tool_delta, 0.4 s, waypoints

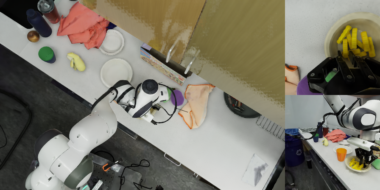R 34 1431 242, 1 100 -5, -81 4 59, 27. Camera 1460, 0 98 20, 100 0 0

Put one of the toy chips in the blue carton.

R502503505498497501497
